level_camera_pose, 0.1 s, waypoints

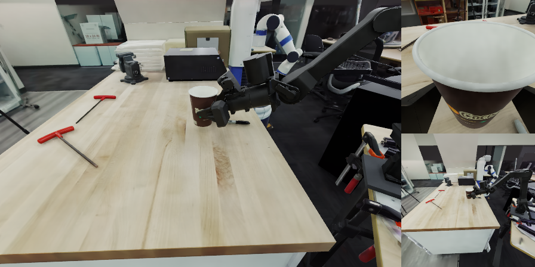R 11 245 504, -88 35 32, 34 0 94, 74. Camera 334, -1 56 83, 100 1 0
R503561376412535532534500594074

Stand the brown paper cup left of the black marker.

R499563367412536530533501594076
